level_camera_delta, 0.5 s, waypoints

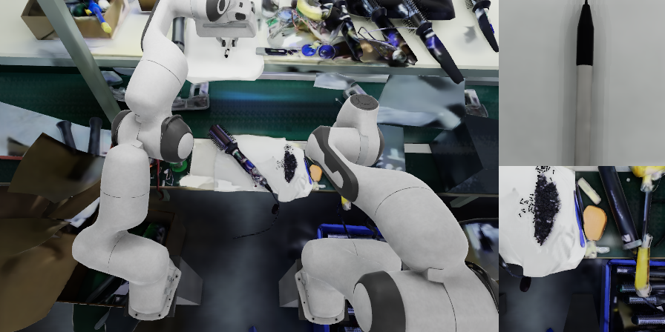R 291 802 477, -1 100 0, 100 1 -2, 78. L -62 644 855, 9 99 6, 99 -8 -11, 26. Camera 1119, 1 87 49, 100 -2 0

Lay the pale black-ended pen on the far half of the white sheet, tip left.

L499516498500503500506
